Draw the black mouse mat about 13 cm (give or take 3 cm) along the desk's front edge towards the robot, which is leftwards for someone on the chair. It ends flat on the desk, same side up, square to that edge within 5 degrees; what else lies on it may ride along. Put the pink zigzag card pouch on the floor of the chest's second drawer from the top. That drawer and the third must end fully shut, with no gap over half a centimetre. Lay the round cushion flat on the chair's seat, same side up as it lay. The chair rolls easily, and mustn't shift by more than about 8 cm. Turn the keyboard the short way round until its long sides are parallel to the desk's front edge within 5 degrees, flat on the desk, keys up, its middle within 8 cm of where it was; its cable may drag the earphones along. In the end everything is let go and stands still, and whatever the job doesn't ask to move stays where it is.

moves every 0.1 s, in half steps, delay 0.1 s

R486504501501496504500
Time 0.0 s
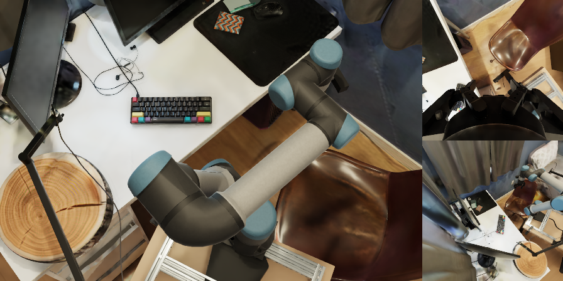C567 R572816404499600500538500407085

R471508503501494508500
R430518506503484519500
R399528508504476525500
R363534506508468536500
R349536503507466540500
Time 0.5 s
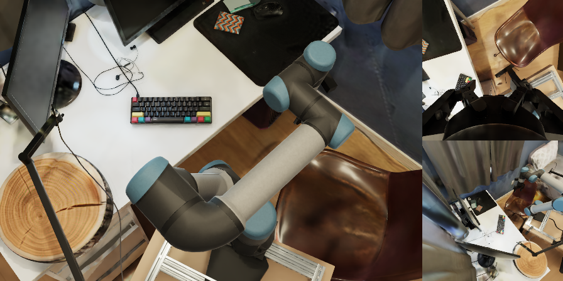C567 R559819405487599501547507412085

R338532497508466544500
R336528495508466544500
R336522487508468546500
R335518482508470548500
R336512474507472550500
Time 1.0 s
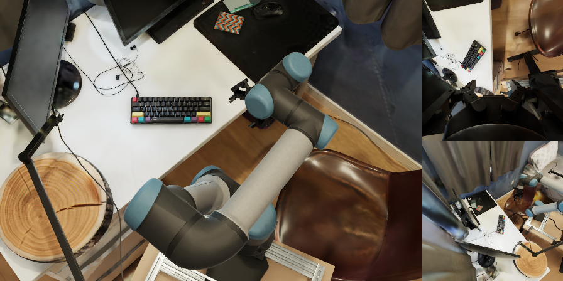C567 R519825404451587499562535430085

R337508471507474550500
R340502463505476552500
R341498457505478554500
R343492449502482555500
R345490446500484555500
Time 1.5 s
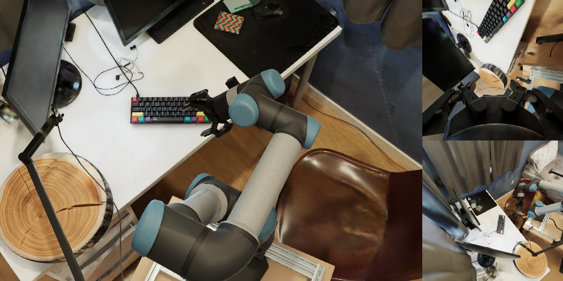C567 R487825398423564492555560442085

R349486438496488556500
R351484435494490558500
R355484427488498557500
R357486423484502556500
R367494417479510549500
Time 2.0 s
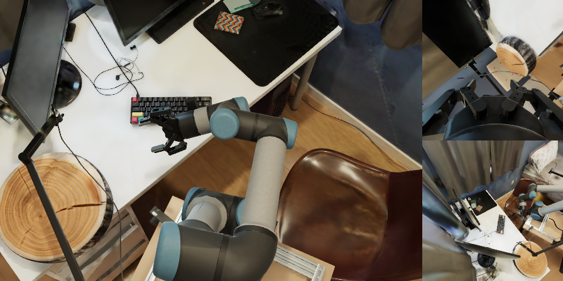C567 R450820382403520485525577441085

R375504416478512543500
R395520416479516529500
R437520444487512514500
R443530445489514506500
R445544435492516499500
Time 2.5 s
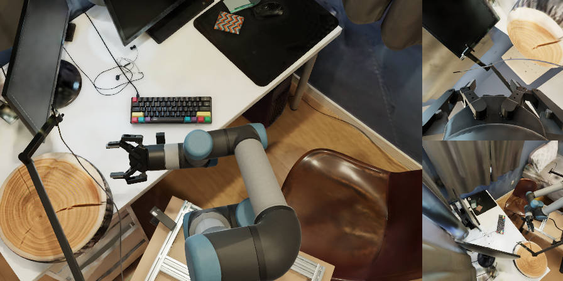C567 R430822368400498493503572431085

R433564411489520492500
R452580408500520480500
R461588403505516474500
R477596402516512466500
R487598402521510461500
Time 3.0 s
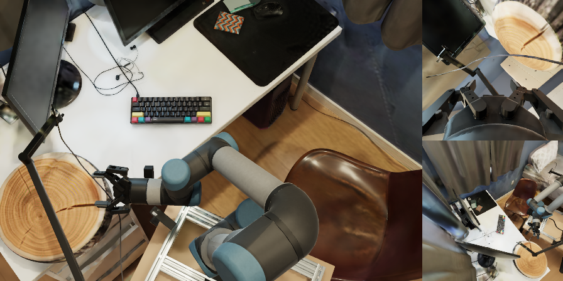C567 R417839347401511508502572431085

R501596407532508457500
R508594410538506456500
R518590424549504456500
R522586433553502455500
R527576454555502457500
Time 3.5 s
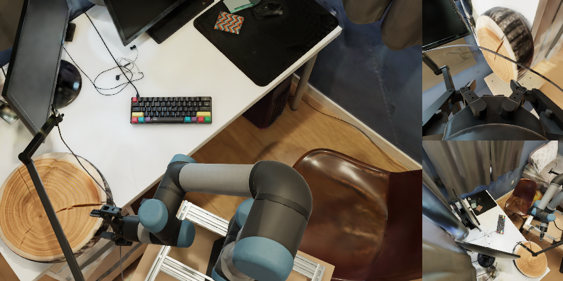C567 R419859328410538522526586457085

R524566466550502460500
R521548484538502472500
R514532490526502480500
R509516497512502490500
R504508499505500495500
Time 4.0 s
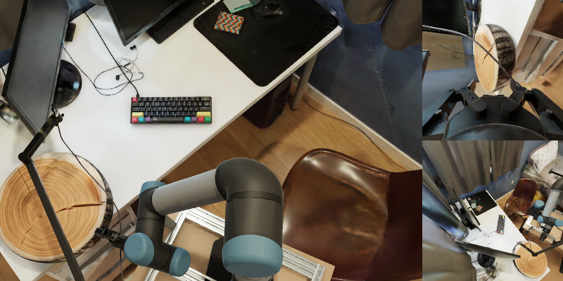C567 R423869324420548536544588480085

R502504500
R502504500
R502502498
R504502499
R504502499
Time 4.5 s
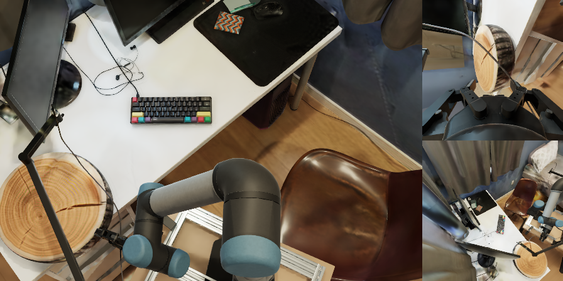C567 R423869324420549535544587480085

hold
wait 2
R489514504500502500500
R476528508500504500500
R457550515502508502500
R446562519501510504500
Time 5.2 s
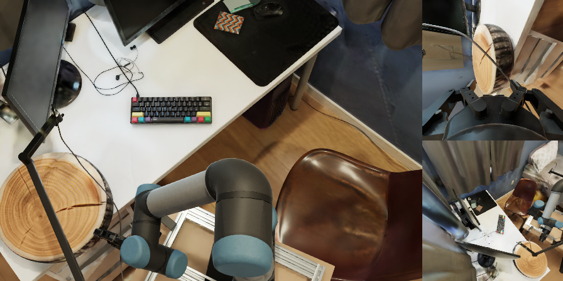C567 R419874325421548537544587480085

R445568523504508509500
R451562524506504511500
R461546523507500516500
R465534524509500516500
R470522521507500516500
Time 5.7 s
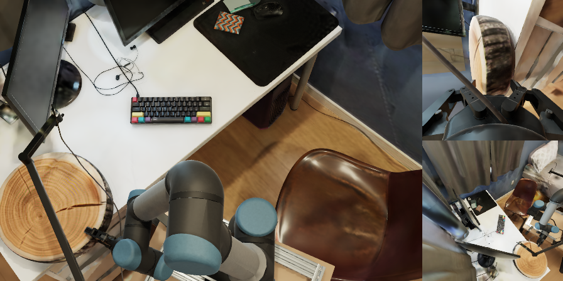C567 R409886330418539542534592482085

R472518519508500512500
R476514520504500509500
R476514520
R479510515
R482508511
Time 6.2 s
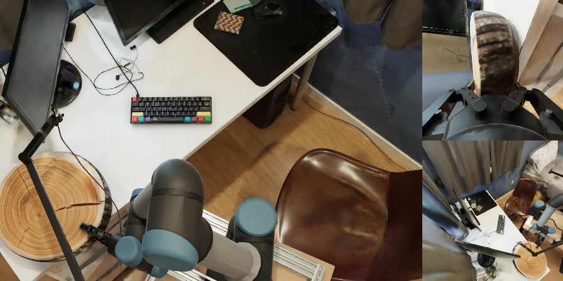C567 R404889334415532543528595486085

R491500506
R495498503
R500496502500500500460
R498498502500500500460
R498498502500500500460
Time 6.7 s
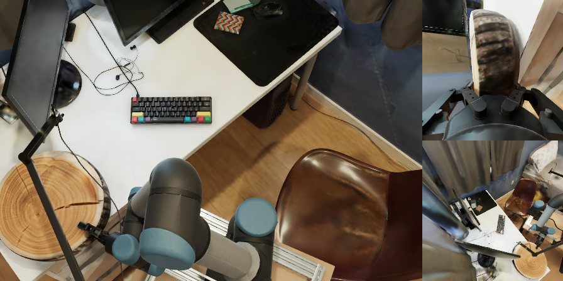C567 R402889335416532543529595486077

R498498500500500500460
R498498500500500502460
R498498500500500502460
hold
hold
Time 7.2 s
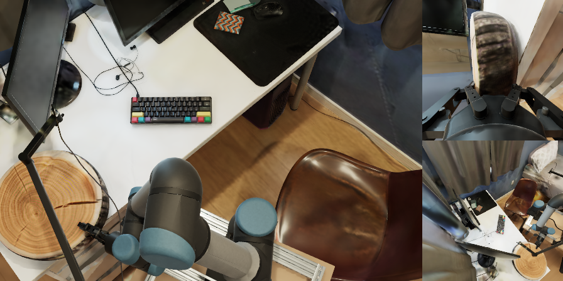C567 R402889335415532543528595486071

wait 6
R500484500
R500468500
R500438500
R500422500
R498428500
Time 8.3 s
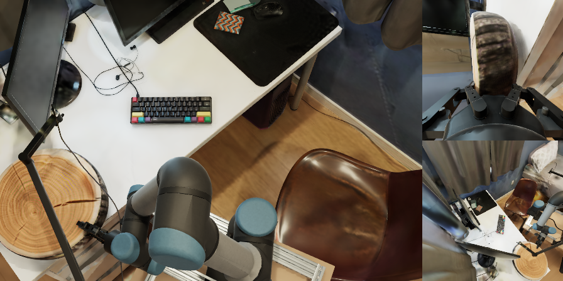C567 R402882335415532543528595485071

R498448502
R498476502
R500488500
hold
hold
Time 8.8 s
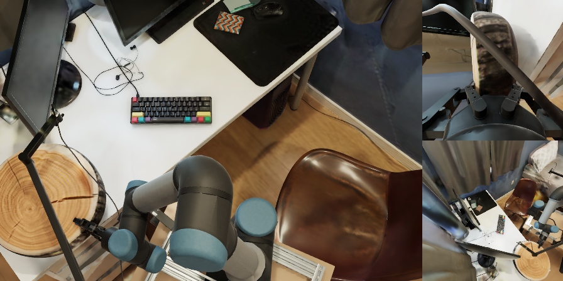C567 R402874335415532543528595485071

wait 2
R508494489500498500490
R516490477500496500490
R549476454500494498490
R573464442500492498490
R604450476500504500490
R615446519500516502490
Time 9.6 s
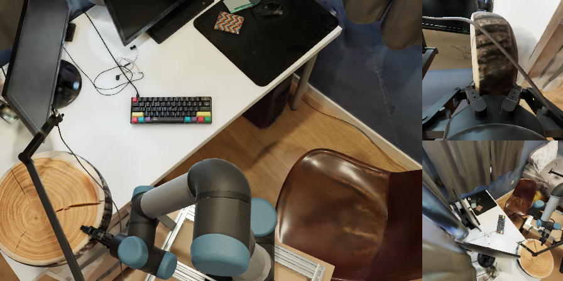C567 R411869327414532540529595486071

R610452575502534502490
R598460599502542502490
R586470621502548502490
R587472623502550502490
R589480624502552502490
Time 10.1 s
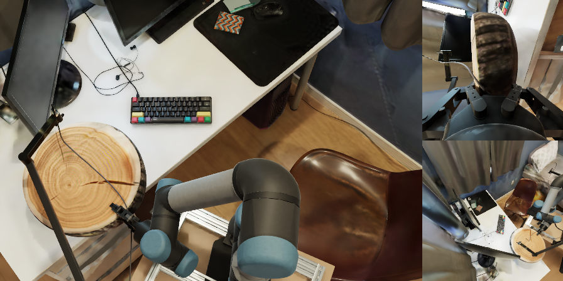C567 R434859345428530562522595480070

R592484622502552502490
R599492617502554502490
R604494612502554500490
R613502604502556500490
R618508601502556500490
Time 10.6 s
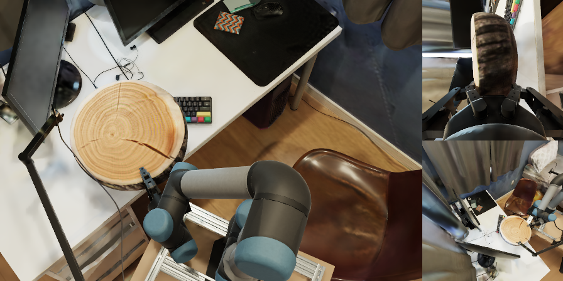C567 R455856372459528587511596475070

R624516591502558500490
R627520586500558500490
R631524576500558500490
R635528573500558500490
R639530562500560500490
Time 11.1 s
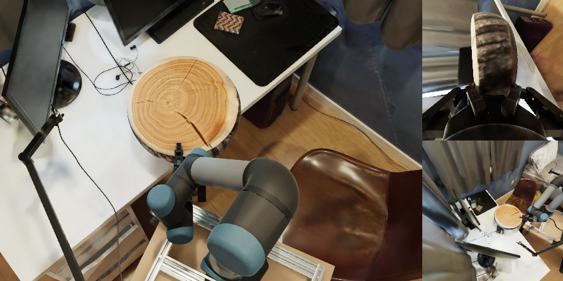C567 R483859392500526596498596474069

R643532554500560500490
R643534542500562500490
R646536536500562500490
R646542524500562500490
R647544518500562500490
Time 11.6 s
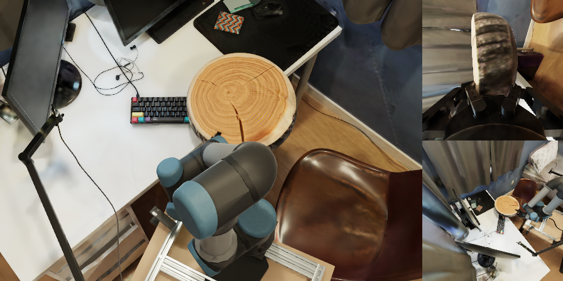C567 R514866403545526586486597478069

R642556503498560500490
R641562497498560502490
R628580487496556501490
R619590483495554503490
R602606474493546503490
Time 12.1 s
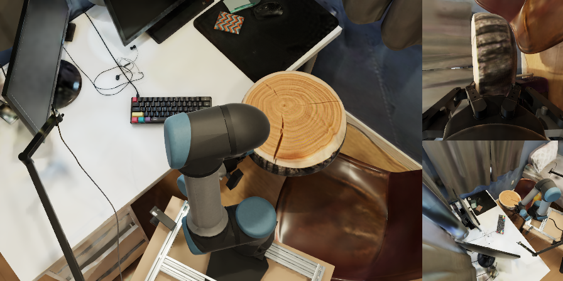C567 R548882403580528553476596486069

R595614470495542505490
R586620461495540505490
R583620458495540505490
R581616446495542503490
R580614439497544504490
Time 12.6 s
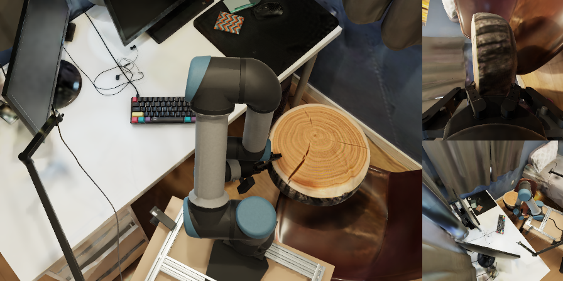C567 R566905396591532527469595492068

R576612430500544502490
R570612427500544500490
R558616425498540500490
R550620428498536500490
R530604445498524500490
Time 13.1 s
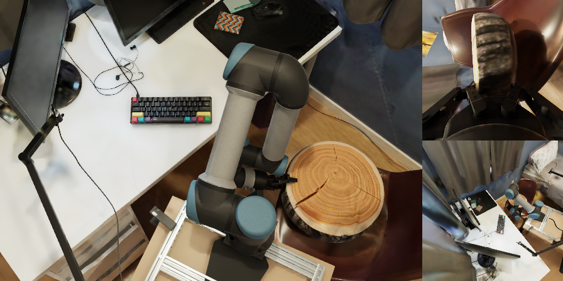C567 R582931382594533496467594502068

R520588459498516500490
R506562477498508500490
R503552482498506500490
R500540490
R500536490
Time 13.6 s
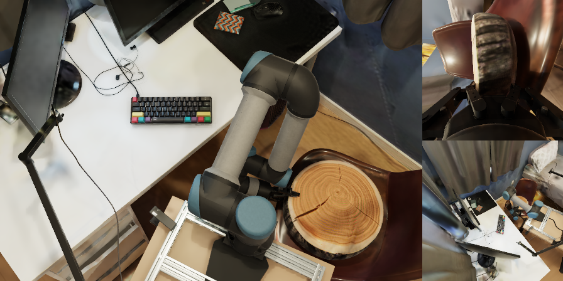C567 R585949375594532486468595505068

R497522491
R497510493
R499502496
R499500496
R499500496
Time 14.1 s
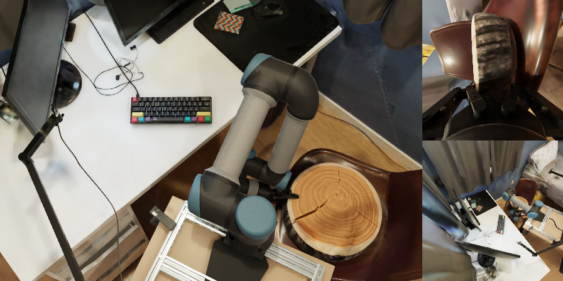C567 R585951375594532486468595505068

R499500496
hold
hold
hold
hold
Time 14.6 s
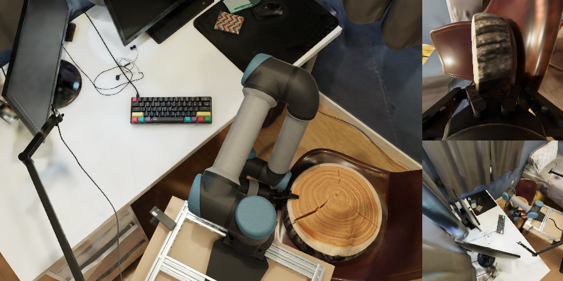C567 R585951374594532486468595505068

R500500500500502500517
R500500500500502500517
R500500500500500500517
R500500500500500500510
hold
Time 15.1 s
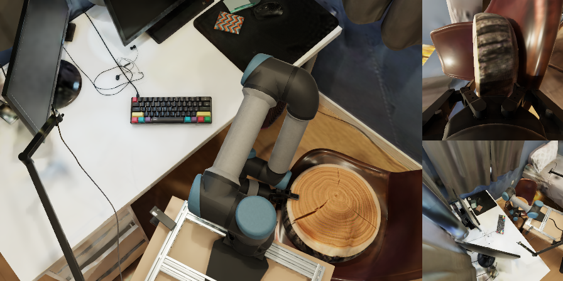C567 R585951374593532485468595505085

hold
hold
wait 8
R494498513502494500500
R487498526504488499500
R470504566514476502500
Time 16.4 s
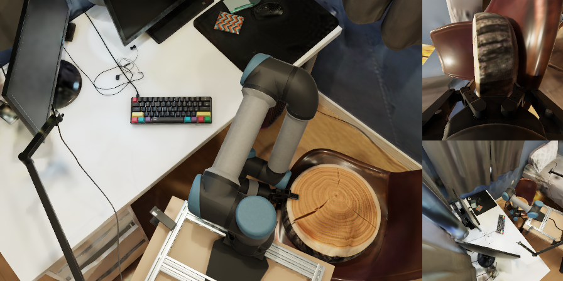C567 R585951375594533487468595505085

R459510594523468508500
R438534629540460524500
R427554643552458536500
R405570643566460553500
R392568635570464561500
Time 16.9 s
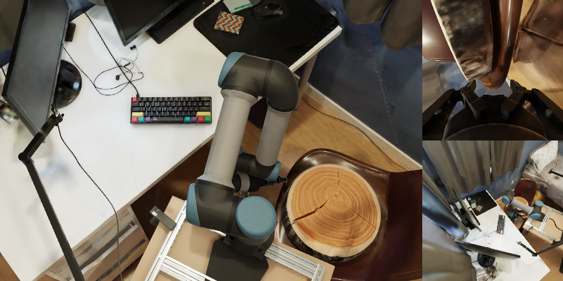C567 R572959399586546522450585519085

R366556602568468573500
R346544576563470578500
R325528535552472585500
R316518518546476585500
R309504498535476588500
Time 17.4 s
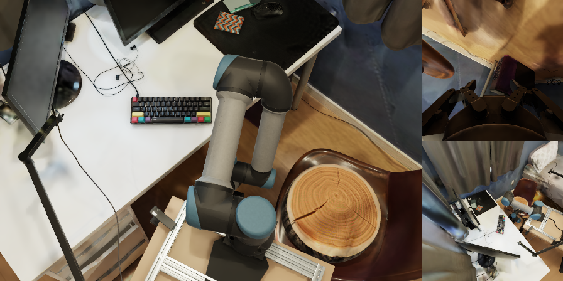C567 R535970418536563569407520530085

R308496494531474587500
R309486488525470588500
R311482490521466589500
R312472482514460590500
R314466474510454589500
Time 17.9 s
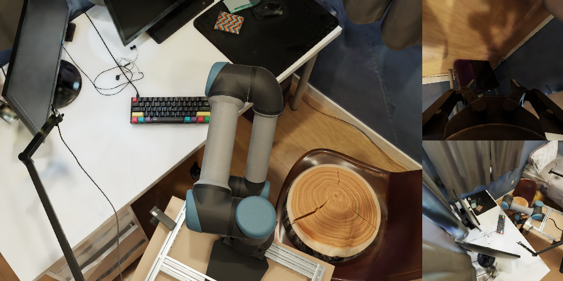C567 R496968417481554582411456508085

R323456456505448584500
R331452443502442582500
R349450416497434575495
R358450397494426568495
R383458371490416553494
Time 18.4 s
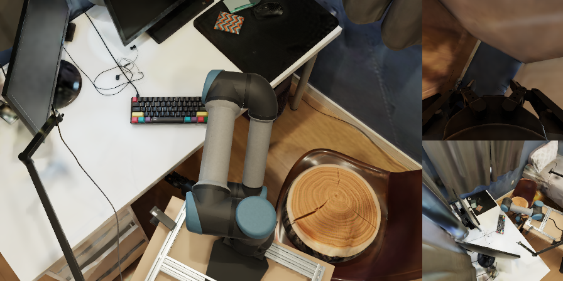C567 R457958405422520560460411477082

R400466358489408541500
R437486342488402522500
R456500336488400510500
R491524338491400492500
R508540341494400479500
